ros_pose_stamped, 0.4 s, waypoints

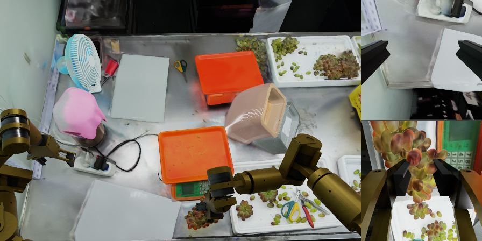R 224 -71 139, 15 3 -99, 99 7 15, 30. L 344 490 234, -1 1 -100, -1 -100 -1, 91. Camera -6 48 1335, 45 0 -89, 4 -100 2
right_pose: {position: {x: 0.2242, y: -0.0712, z: 0.1387}, orientation: {x: 0.680, y: 0.729, z: 0.062, w: 0.042}}
right_gripper: {position: 0.0303}
left_pose: {position: {x: 0.3445, y: 0.4900, z: 0.2336}, orientation: {x: -1.000, y: 0.004, z: 0.004, w: 0.005}}
left_gripper: {position: 0.0909}

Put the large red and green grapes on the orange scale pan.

right_pose: {position: {x: 0.2931, y: -0.0563, z: 0.2309}, orientation: {x: 0.679, y: 0.730, z: 0.065, w: 0.043}}
right_gripper: {position: 0.0269}
left_pose: {position: {x: 0.3446, y: 0.4901, z: 0.2336}, orientation: {x: -1.000, y: 0.004, z: 0.004, w: 0.006}}
